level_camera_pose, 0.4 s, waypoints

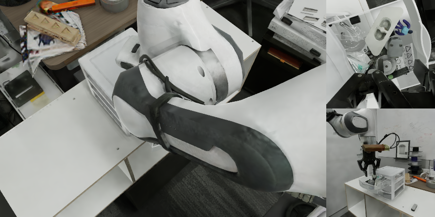R 5 598 299, 0 100 0, 34 0 -94, 50. Camera 786, 0 89 46, 100 0 0
R501650325500600500534500406050

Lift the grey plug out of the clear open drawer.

R504660325500600500532500405010
